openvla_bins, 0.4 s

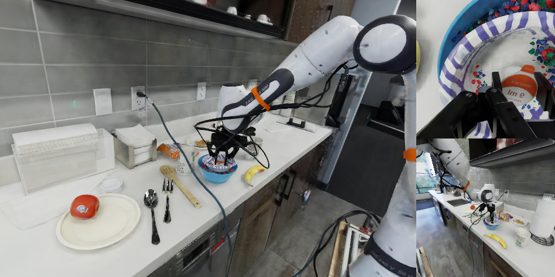R 54 103 933, -9 87 49, -100 -9 -3, 37. Camera 535, 11 -91 -40

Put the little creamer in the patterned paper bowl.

127 128 128 128 128 128 145
